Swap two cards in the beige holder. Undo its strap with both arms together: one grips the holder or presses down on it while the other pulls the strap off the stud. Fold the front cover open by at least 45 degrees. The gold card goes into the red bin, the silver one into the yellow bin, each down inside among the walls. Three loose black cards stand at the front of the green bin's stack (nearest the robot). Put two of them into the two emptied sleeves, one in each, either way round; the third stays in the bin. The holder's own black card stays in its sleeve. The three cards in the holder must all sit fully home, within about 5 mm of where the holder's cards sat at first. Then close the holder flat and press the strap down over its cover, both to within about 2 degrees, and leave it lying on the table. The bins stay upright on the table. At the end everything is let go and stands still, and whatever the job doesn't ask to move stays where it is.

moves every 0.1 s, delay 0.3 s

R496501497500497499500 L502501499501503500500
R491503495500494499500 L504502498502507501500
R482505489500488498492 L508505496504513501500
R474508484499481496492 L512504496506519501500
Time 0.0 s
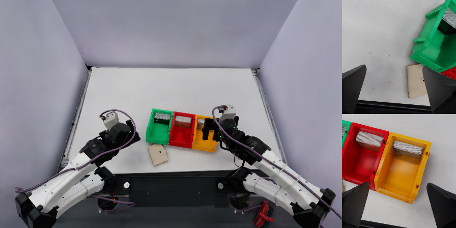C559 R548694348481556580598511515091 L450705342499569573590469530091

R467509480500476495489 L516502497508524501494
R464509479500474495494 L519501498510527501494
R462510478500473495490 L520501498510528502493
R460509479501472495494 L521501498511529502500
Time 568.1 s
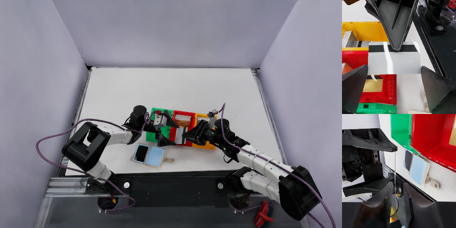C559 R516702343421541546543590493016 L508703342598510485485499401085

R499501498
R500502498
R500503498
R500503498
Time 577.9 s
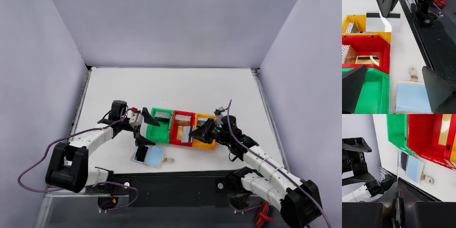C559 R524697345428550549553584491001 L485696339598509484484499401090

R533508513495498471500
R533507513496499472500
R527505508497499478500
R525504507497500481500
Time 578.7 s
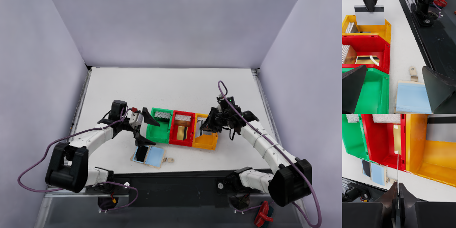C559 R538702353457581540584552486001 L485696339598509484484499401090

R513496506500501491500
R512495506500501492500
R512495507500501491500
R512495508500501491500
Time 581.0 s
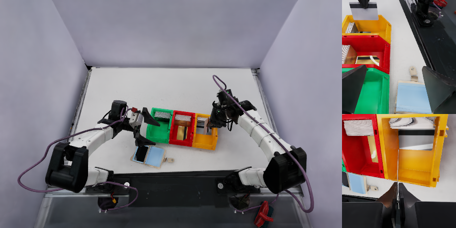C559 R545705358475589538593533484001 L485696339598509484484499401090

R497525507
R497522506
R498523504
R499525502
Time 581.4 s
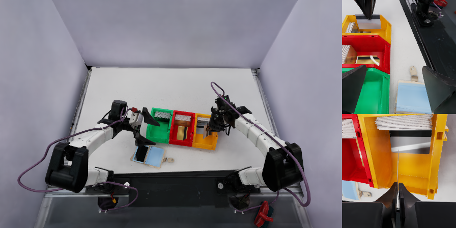C559 R546715358475590537593533483001 L485696339598509484484499401090

R499523501
R498520501
R498519501
R499518500
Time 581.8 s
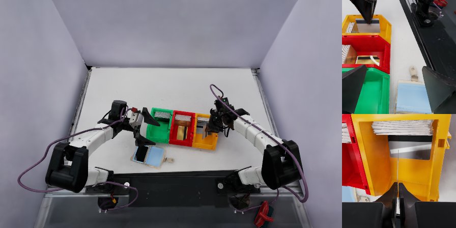C559 R546719359475589538593533484001 L485696339598509484484499401090

R499519499
R499519499
R499516499
R499513499
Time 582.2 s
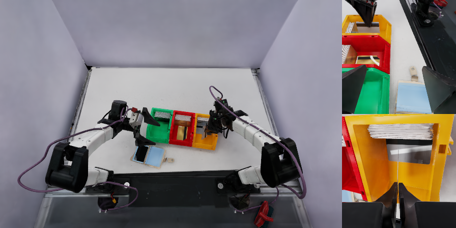C559 R546722359475589539593533484001 L485696339598509484484499401090

R499511498
R500510497
R500509496
R499505498
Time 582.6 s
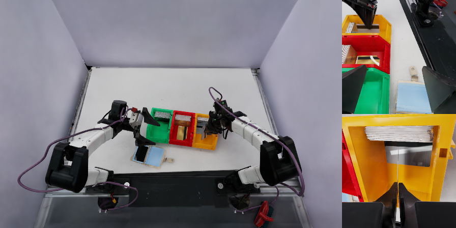C559 R545724360475588539593534484001 L485696339598509484484499401090

hold
hold
hold
hold
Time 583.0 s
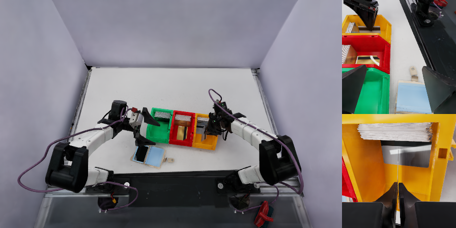C559 R546726359475589539593533484001 L485696339598509484484499401090

hold
R500501499
R501502499
R501503499
R500504499
R500502500500500500527 L495502500501499503500
R500501501500500500527 L491503499501499505500
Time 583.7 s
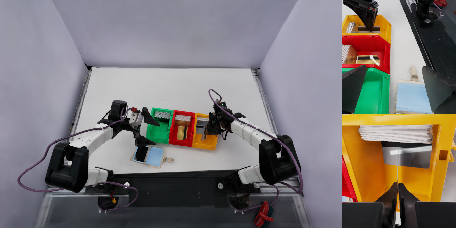C559 R546727359475589538593533484001 L485696339598509484484499401090

R500500502500500500521 L480507497500498510500
L471515491497498515500
R499499502 L461523484494498521500
R499498502 L454526476493498524500
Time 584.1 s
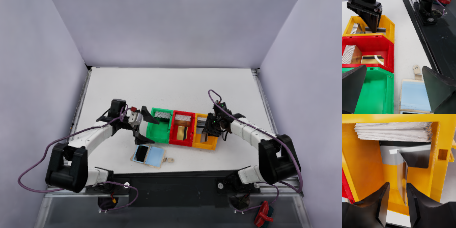C559 R546727358475589538593533484027 L484693342598512487486506401090

R500498502 L463521473493500520500
R500492502 L462519472493501520500
R500487502 L461517474493501521500
R500486502 L466513480494501518500
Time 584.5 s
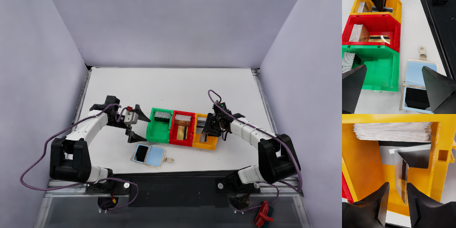C559 R546728358475589538593533484027 L473697344596529494491507401090

R500475501 L464512480495500520500
R500466500 L462512479495500521500
R500466499 L466510481495499518500
R500459498 L464510482495499518500
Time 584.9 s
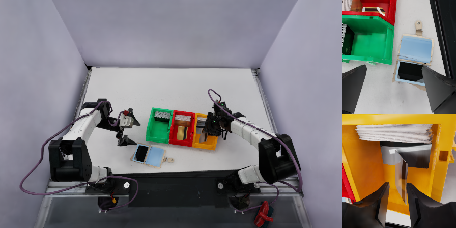C559 R546726359475589537593533484027 L461703341588548496493504400090

R501456495 L464511481494499519500
R497459495499498498500 L466510481495499518500
R493463495500496497500 L471508482495500515500
R488475495502491493500 L483504483494501510500
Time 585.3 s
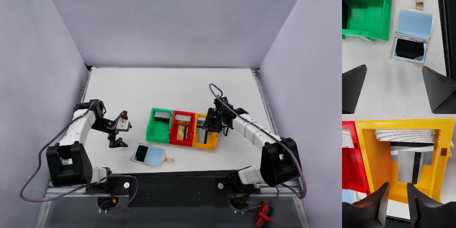C559 R545716361475589539593533485027 L449706340577564500496504400090

R482484494504485489500 L492503485493501505500
R477490498506481486500 L498501486493501502500
R476495502507480484500 L501500487494501500500
R476496506508479483500 L502499487494501499500
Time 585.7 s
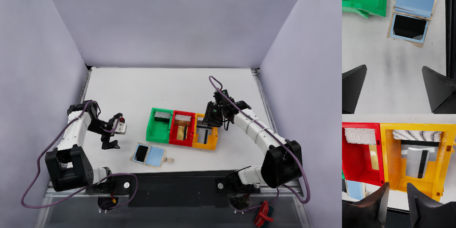C559 R542707362474588540594533490027 L442708339568573502497505400090

R476495508510479483500 L502499487494501499500
R476494509511479483500 L502499488494500499500
R476493510511479483500 L502499492496500499500
R475493511512479484495 L501500495
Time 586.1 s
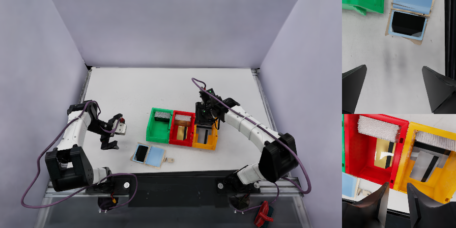C559 R532706362476588540597521513027 L441708338567574500496504400090

R475492512512479484495 L501500498
R475492511512479484495
R473491512513479484500
R473491512513478484500
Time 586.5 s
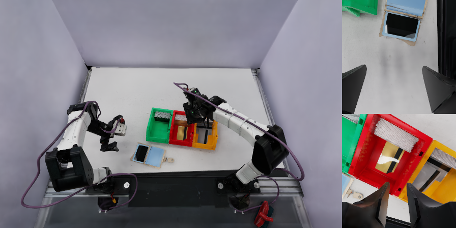C559 R522706364479588543592503539023 L442707335568573497496500400090

R473491512513478484500
R473490513513478484500
R472489513513478484500
R472489512513478485500
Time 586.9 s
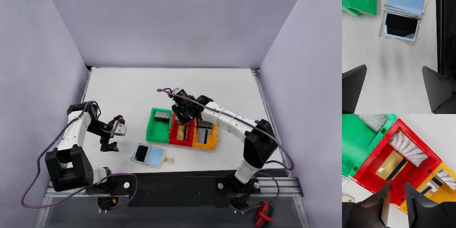C559 R513706367480586547580487558022 L442707335568573497496500400090

R472490512513478484500
R472490511513478484500
R471489512513478485500
R470489511513478485495
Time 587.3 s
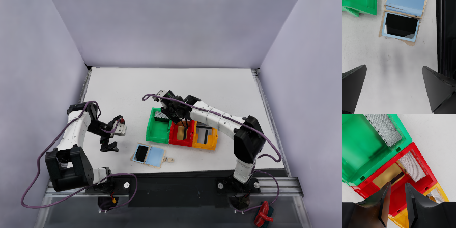C559 R505706370481584550565472571022 L442707335568573497496500400090

R470489511513478485495
R472491511513478485495
R475494510513478485500
R480502508510484489500
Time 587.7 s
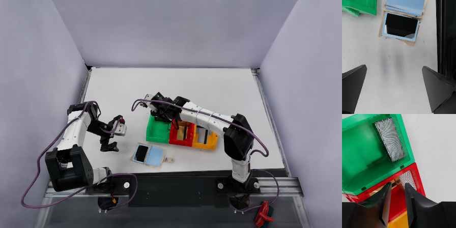C559 R494705373480582554540456581017 L442707335568573497496500400090

R482507508508489493500
R486510506507494497500
R490510505506497499500
R493509502505499500500
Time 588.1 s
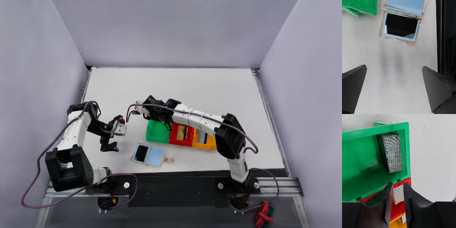C559 R489708374480581555520448583016 L442707335568573497496500400090

R496510500503500500500
R497510499
R498511498
R498511498
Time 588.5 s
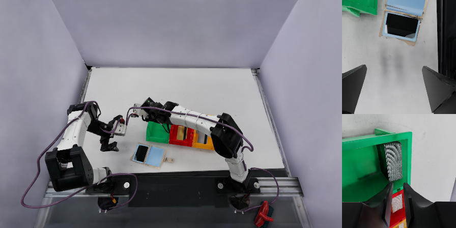C559 R487712376478579557516445582016 L442707335568574497496500400090

R498511498
R498511498
R498508498
R498505498
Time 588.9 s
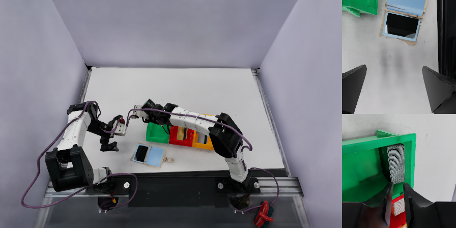C559 R487715376478579557516445582016 L442707335568574497496500400090

R498503498
R499502498
R499502497
R500502497
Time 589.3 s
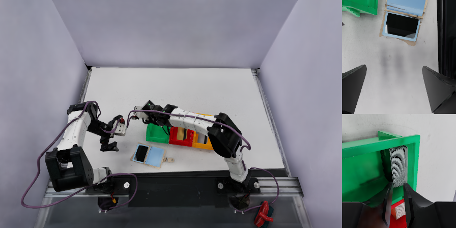C559 R487716376478579557516445582016 L442707335568574497496500400090

R500501498
hold
hold
hold
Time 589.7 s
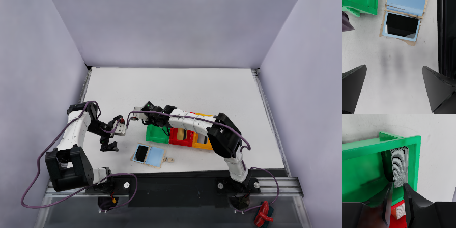C559 R486717376478578558515444581016 L442708335568574497496500400090

hold
hold
R500504501
R500509502
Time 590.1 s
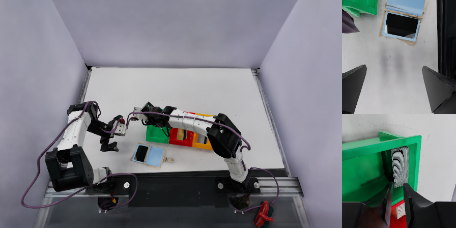C559 R486717376479578559515443581016 L442708335568574497496500400090

R501512502
R501513503
R500509503
R499505504
R499503504
R500503503
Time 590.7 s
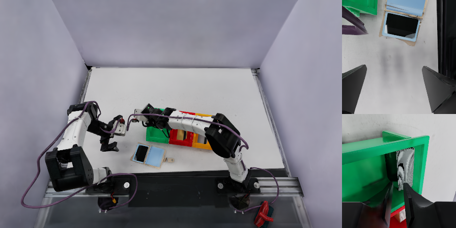C559 R487721375480579558515444581016 L442708335568573497496500400090

R501504503
R501504503
R501504503
R501504503
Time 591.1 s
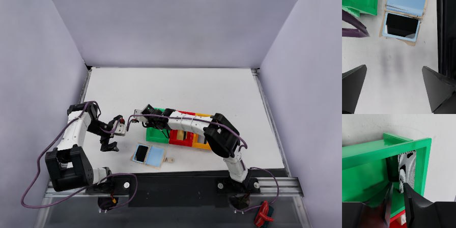C559 R486722376479578559515443581016 L442708335568573497496500400090

R502504502
R502503502
R502501502
R501500503
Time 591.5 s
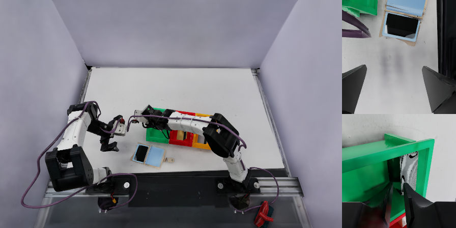C559 R486723376479578559515443581016 L442708335568573497496500400090

R501499503
R501499503
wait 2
R499500501
hold
R500500502
R500500503
R499500503
R499500502
R499500502
R499500502
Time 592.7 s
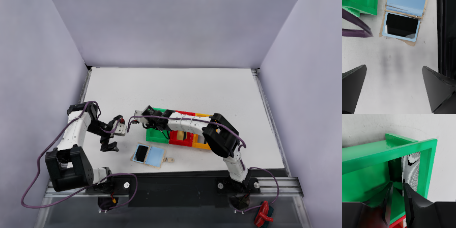C559 R487724376479578559515443581016 L442708335568573497496500400090

R499500502
hold
hold
hold
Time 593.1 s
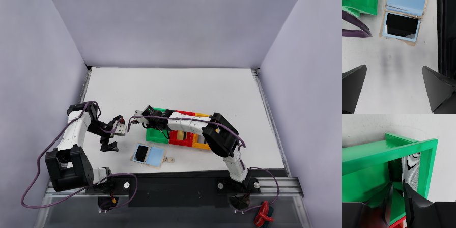C559 R487724376479578559515443581016 L442708335568573497496500400090

hold
hold
hold
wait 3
R500501499
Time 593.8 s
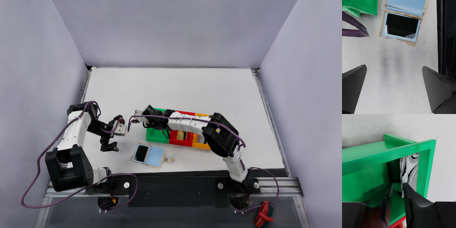C559 R486724377479578559515443581016 L442708335568573497496500400090

R500502499
R500502499
R500502499
R500503499
R501503499
R500503499
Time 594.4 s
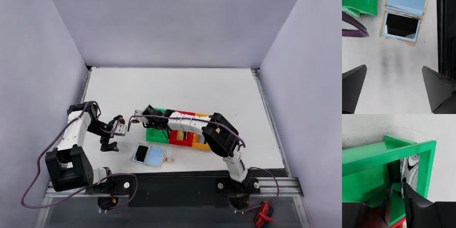C559 R486724377478578559515443581016 L442708335568573497496500400090

R501502499
hold
hold
hold
hold
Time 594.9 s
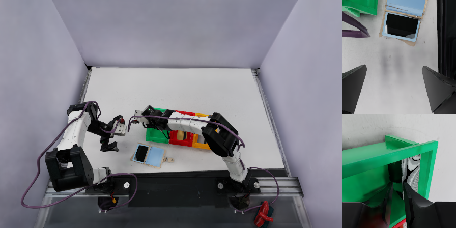C559 R486725376478578558515444581016 L442708335568573497496500400090

hold
hold
hold
R500500499
R500501499
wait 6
R500501498
R500501497
R501501497
R501501497
R501501496
R501501495
R501501495
R501501495
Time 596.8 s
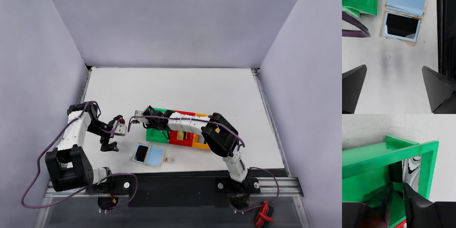C559 R486725377478578559515443581016 L442708335568573497496500400090

R501501495
R501501495
R501501495
R501501495
R501501495
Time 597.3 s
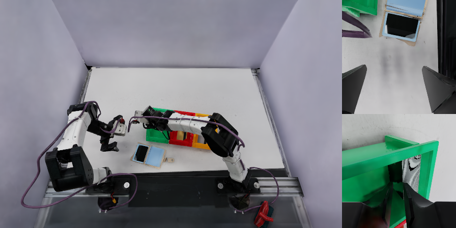C559 R486725377479577560515442580016 L442708335568573497496500400090

R501501495
R501501496
R501500497
R502500498
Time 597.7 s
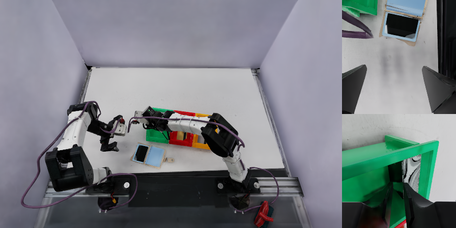C559 R486725376479577560516442580016 L442708335568573497496500400090

R502500498
R502500498
R502500499
hold
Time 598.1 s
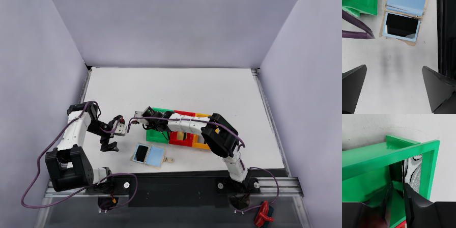C559 R486725376479577560516442580016 L442708335568573497496500400090

hold
hold
hold
hold
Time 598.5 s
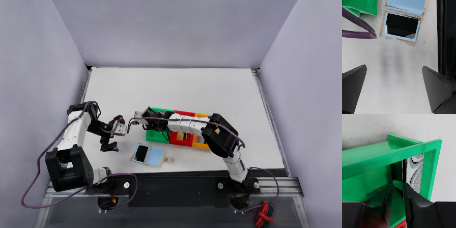C559 R486725375479578559515443581016 L442708335568573497496500400090

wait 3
R500499500
R500500499
R500500498
R500500498
R500500497
R499500496
R499500495
R499499495
R498498496
R498497497
R498496499
R498495500
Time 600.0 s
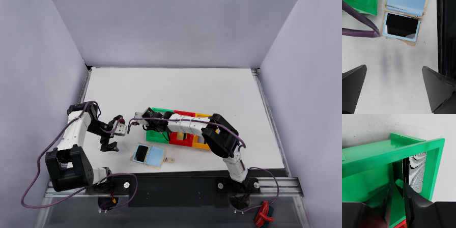C559 R487726374479579558515444581016 L442708335568573497496500400090

R497494500
R497494500
R497494501
R496494501
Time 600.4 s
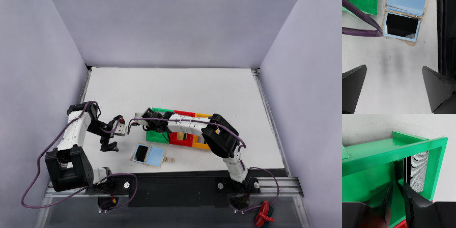C559 R487726373480579558514444582016 L442708335568573497496500400090

R496494502502500502500
R493492503503500503500
R492492504504500504500
R493492504504500504500
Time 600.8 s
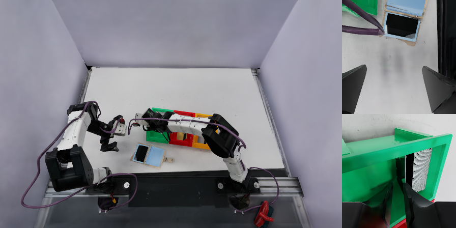C559 R488726373481580556513445583016 L442708335568573497496500400090

R493492504503500503500
R494493503503500503500
R495493503503500502500
R496493503503500502500
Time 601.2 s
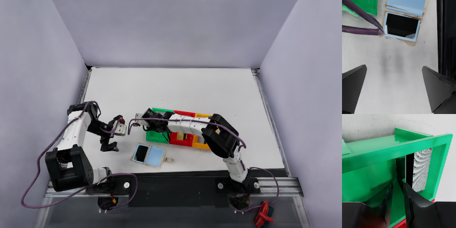C559 R488726373481580557514445582016 L442708335568573497496500400090

R498494502
R500495502
R501498502
hold
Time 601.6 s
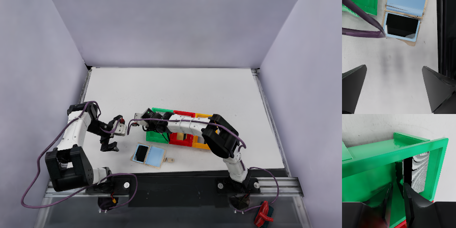C559 R486725373479579558515444581016 L442708335568573497496500400090

R501502500
R501502500
R501502500
R501502500
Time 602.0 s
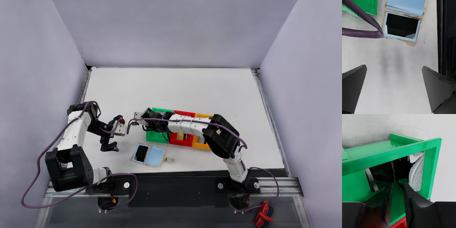C559 R486724374478578559516443581016 L442708335568573497496500400090

R501502499
R501502500
hold
R501502499
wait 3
R501501502
R502500504
R502500506
R502499508
R503499510
R502498511
R501499510
R501500509
R499500508
